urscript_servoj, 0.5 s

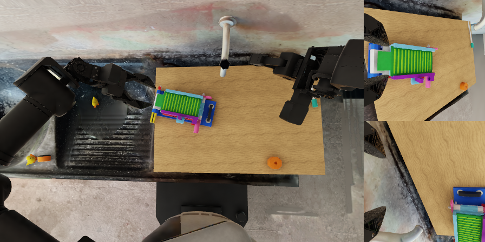R joints 33 -142 -21 -101 1 -25 18, 530 -187 222, 38 34 -86, 18 89 43, 86. L joints 77 121 63 -89 51 -2 -63, 457 166 154, -14 -70 -70, -98 20 -1, 54. Camera 281 -5 890, 12 9 -99, 1 -100 -9
servoj([0.5794, -2.4784, -0.3676, -1.7667, 0.0153, -0.4436, 0.3070]) # right
rq_move(17) # right
servoj([1.3516, 2.1048, 1.1043, -1.5605, 0.8936, -0.0281, -1.1067]) # left
rq_move(107) # left

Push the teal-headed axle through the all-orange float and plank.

servoj([0.7961, -2.5921, -0.2865, -1.4132, 0.3893, -0.7533, -0.0092]) # right
rq_move(14) # right
rq_move(105) # left
